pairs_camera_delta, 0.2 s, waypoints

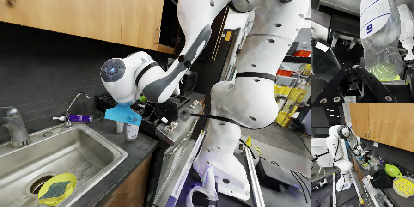R -112 32 645, 0 35 94, -98 -21 8, 57. Camera 607, 14 -92 -37

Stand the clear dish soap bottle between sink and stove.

position x=+13 y=+14 z=+11 rotation rx=-0.3 ry=+0.5 rz=-0.9 grip=-40
